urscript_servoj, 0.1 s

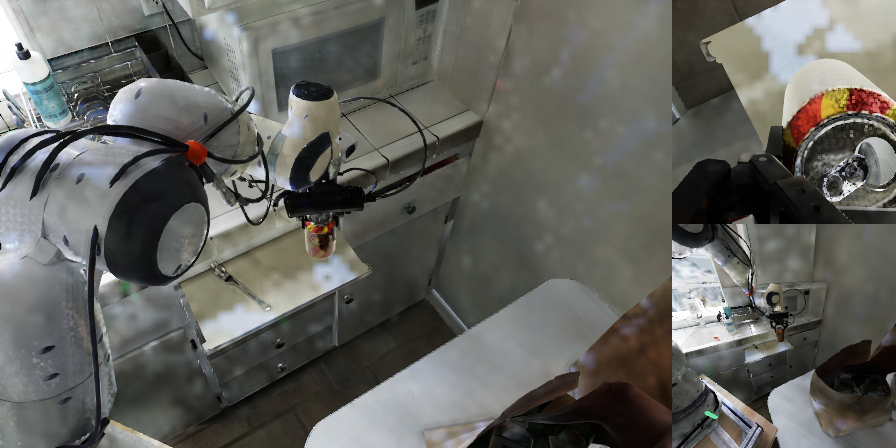R joints 1 18 -5 -118 2 138 -33, 594 -34 32, 1 1 -100, -47 88 0, 66. Camera -29 -332 880, 58 24 -78, 39 -92 0
servoj([0.0230, 0.3166, -0.0833, -2.0589, 0.0331, 2.4008, -0.5770])
rq_move(64)

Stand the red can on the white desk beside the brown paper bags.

servoj([0.0236, 0.3014, -0.0871, -2.0735, 0.0199, 2.3863, -0.5885])
rq_move(65)
